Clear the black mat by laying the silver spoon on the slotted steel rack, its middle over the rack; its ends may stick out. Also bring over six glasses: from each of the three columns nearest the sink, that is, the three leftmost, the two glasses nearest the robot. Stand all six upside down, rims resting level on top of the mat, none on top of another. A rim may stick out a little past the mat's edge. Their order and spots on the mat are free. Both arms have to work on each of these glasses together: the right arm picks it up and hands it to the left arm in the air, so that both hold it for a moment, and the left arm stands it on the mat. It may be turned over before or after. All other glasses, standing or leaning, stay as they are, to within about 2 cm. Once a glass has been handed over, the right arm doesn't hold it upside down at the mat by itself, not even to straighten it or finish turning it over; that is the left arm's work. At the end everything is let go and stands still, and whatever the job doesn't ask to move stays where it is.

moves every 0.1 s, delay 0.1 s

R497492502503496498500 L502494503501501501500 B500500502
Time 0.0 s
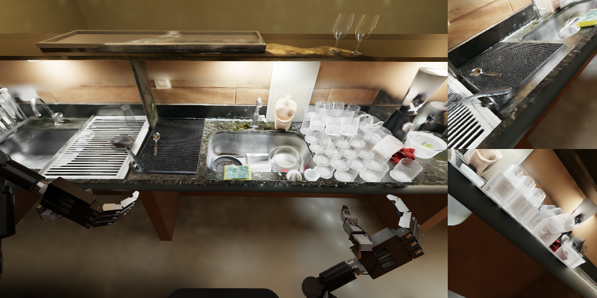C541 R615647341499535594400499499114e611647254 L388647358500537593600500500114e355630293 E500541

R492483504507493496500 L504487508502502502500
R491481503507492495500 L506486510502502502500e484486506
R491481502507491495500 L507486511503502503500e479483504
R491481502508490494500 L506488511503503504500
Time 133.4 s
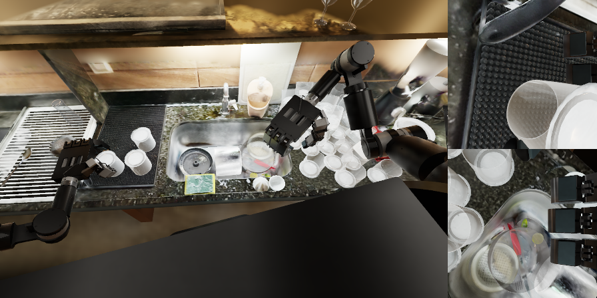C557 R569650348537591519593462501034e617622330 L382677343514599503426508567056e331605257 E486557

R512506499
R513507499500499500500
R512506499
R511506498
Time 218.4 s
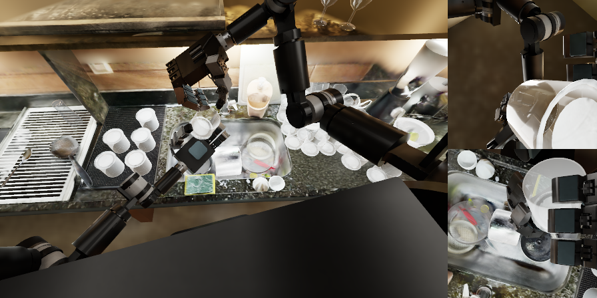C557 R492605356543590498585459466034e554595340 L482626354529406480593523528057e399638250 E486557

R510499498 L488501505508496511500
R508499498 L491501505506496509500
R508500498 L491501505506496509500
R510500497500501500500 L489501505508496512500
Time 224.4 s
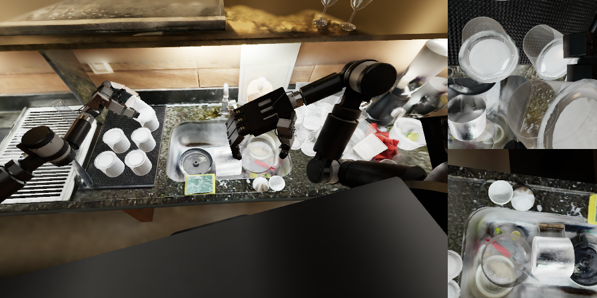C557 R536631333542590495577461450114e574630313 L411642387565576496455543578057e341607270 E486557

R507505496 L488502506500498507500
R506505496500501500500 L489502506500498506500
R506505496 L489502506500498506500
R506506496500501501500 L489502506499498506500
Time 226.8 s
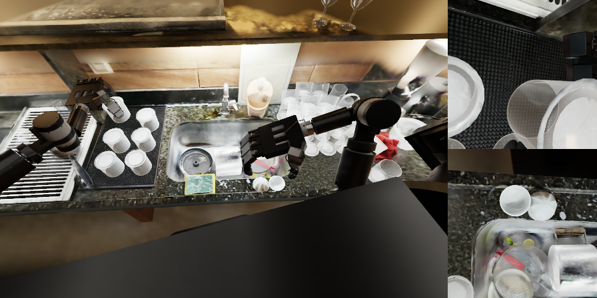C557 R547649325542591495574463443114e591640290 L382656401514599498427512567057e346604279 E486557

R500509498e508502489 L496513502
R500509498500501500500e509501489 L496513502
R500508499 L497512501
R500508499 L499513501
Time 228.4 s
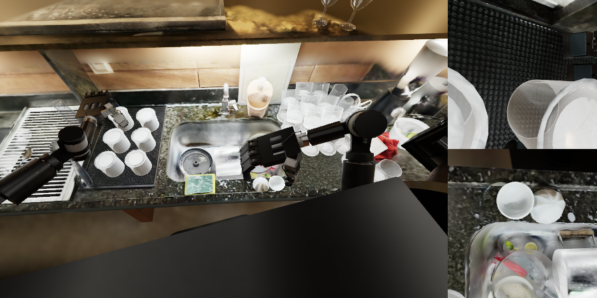C557 R547660324542591495573463442114e595641280 L380673402514599498427512567057e355612278 E486557

R500502500 L500503500
R500502499 L501503500
L501503500
R500501500 L500503500
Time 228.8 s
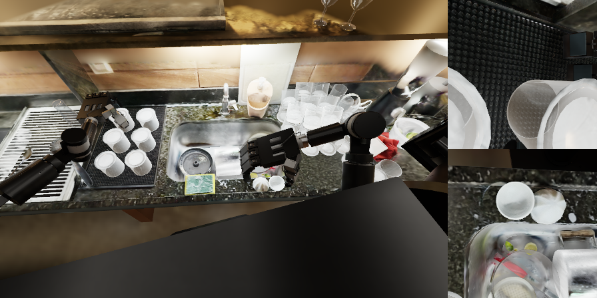C557 R547661324542591495573463442114e595641279 L380675402514599498427512567057e356613278 E486557

R500502500 L500502500
L500502500
R500501500 L500502500
R500501500 L500502500
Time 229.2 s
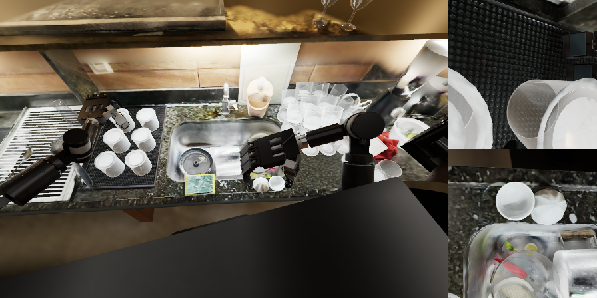C557 R547662323542591495573463442114e595641278 L380676402514599498427512567057e357613278 E486557

R500501500 L500502501
R500502500 L501502500
L501502500
R500501500 L500502500
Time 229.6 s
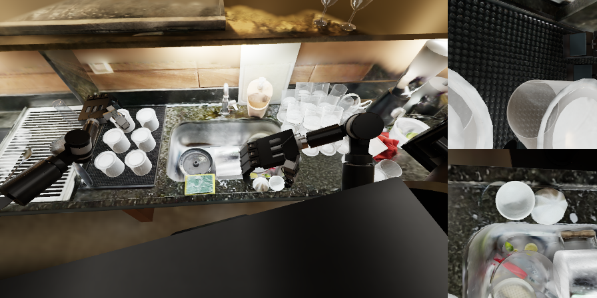C557 R547663323542591495573463442114e595641278 L380676402514599498427512567057e358614278 E486557

R500501500e505500498 L500502500
R500501500e506500497 L500502500
R501501500
hold
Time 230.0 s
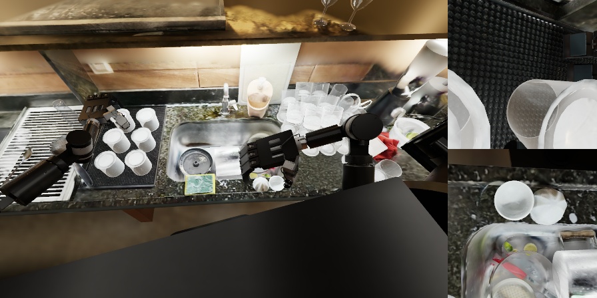C557 R547663323541591495573463442114e596641278 L380677403514599498427511567057e358614279 E486557

hold
hold
hold
R500506500500501500500 L500500500500500500540
R500512500500502500500 L501500500500500500540
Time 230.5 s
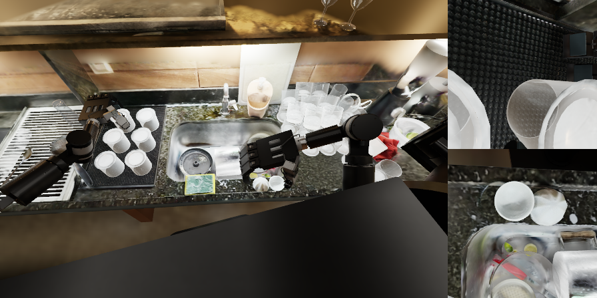C557 R547664323541591495573463442114e597641277 L380677403514599498427512567070e358614279 E486557

R500508500 L501500500500500500516
R500508500 L501500499500500500506
R500512501500502500500 L502500498
R500509500
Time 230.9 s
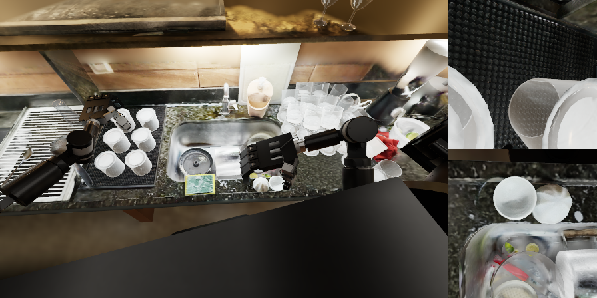C557 R547668324542591494571463440114e597641274 L380677402514599498427512567101e358614279 E486557

R500509500
R500512500500501500500
R500508500
R500508500
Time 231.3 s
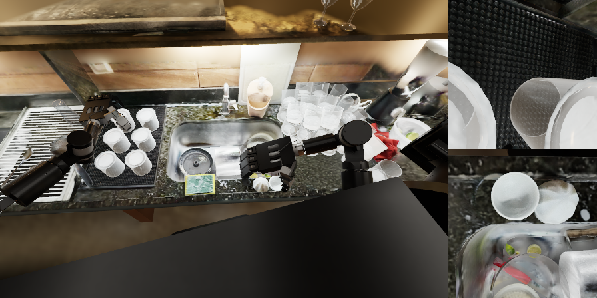C557 R547673324542591493570463439114e598640272 L381677402514599498427512567101e358614278 E486557

R500512500500502500500
R500508500
R500506500 L501494500
R500508500 L500488500
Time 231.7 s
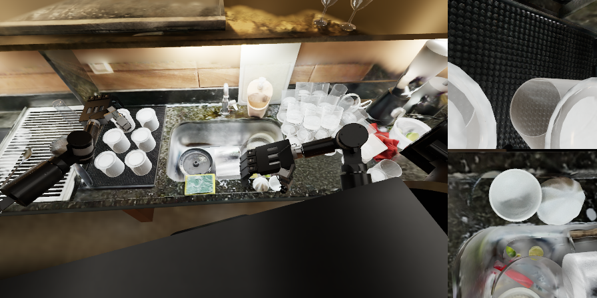C557 R547677324541591492569463438114e598640270 L381677402514599498427512567101e358614278 E486557

R500509501500501500500 L500485500
R500506500 L500490500
R502502500 L500490500
R505500500 L500487500
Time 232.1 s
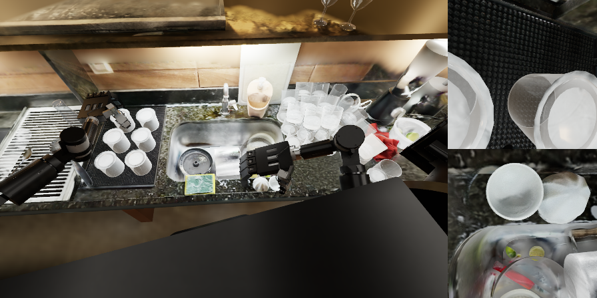C557 R547680324541591492569463437114e598640269 L382673401515599497427513567101e355612278 E486557

R506500500 L500486501
R503500500 L500491500
R503500499 L500490500
R505500500e508499499 L500487500
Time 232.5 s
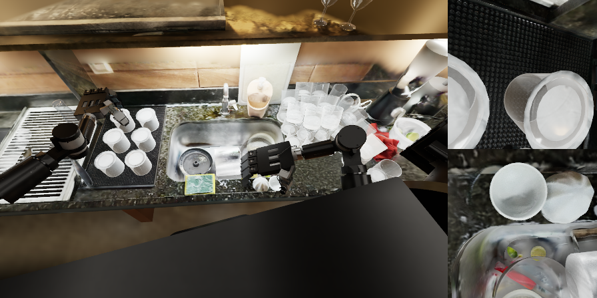C557 R548680324541591492569463437114e599640268 L382668401515599497427513567101e352610278 E486557

R506500500 L499485500
R504500500 L499490500
R503499500 L499491499
R505499500 L500488498
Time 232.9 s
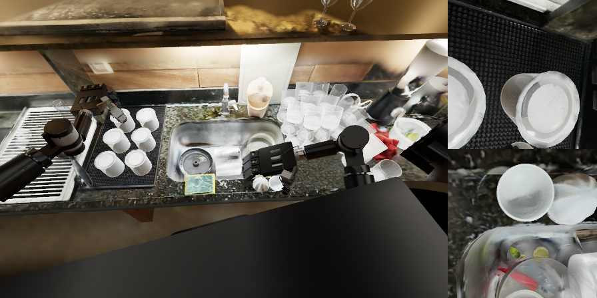C557 R550680324541591492569463437114e601640268 L382663401515599497427513567101e349607279 E486557

R506500500 L499486497
R504500500 L499490498
R503500500 L498491497
R505500500 L498489494
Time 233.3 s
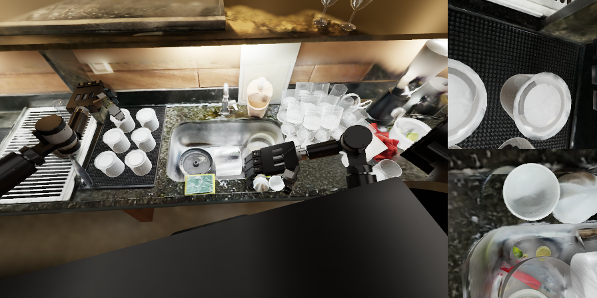C557 R552680324541591492569463437114e602640268 L381658400515599497427513567101e346605278 E486557

R506500500 L497488493
R503500499 L498492495
L498493495
L498491492
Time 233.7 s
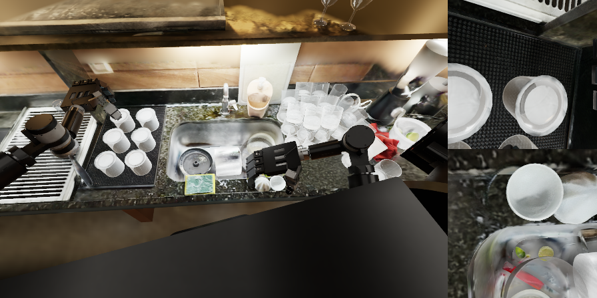C557 R554680324541591492569463437114e603640268 L381654398515599497427513567101e343602277 E486557

L497490491
L497493494
R495490500 L497491491
R489481500 L496486486
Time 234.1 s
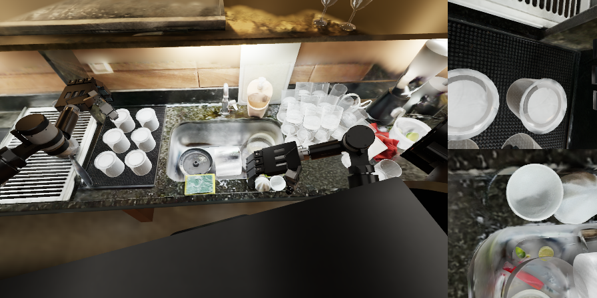C557 R554679324541591492568463437114e603640269 L380651394515599497427513567101e339600275 E486557

R492477501 L494484485
R498476501 L494485485
R500475501 L494485485
R500475501 L495485485
